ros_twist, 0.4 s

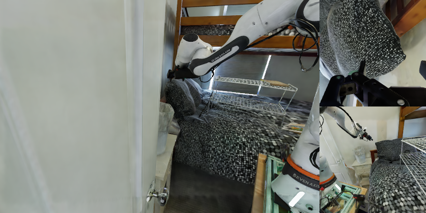R 697 -163 358, 47 -50 -73, 68 73 -6, 88. Camera 196 638 506, 59 -73 -35, -77 -64 4

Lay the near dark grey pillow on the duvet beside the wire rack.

twist: {linear: {x: 0.154, y: -0.026, z: -0.047}, angular: {x: -0.08, y: 0.05, z: -0.79}}
gripper: {position: 0.088}
